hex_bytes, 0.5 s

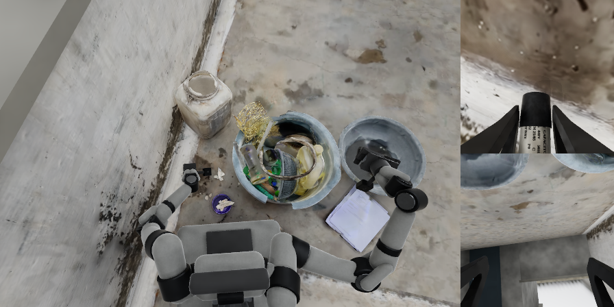R 511 881 337, 18 64 75, -93 -13 34, 89. L -229 1359 407, -17 95 27, 9 29 -95, 30. Camera 1404, -1 93 36, 100 1 0

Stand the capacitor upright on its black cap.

80080080080080080000F85084483B746570B83B93
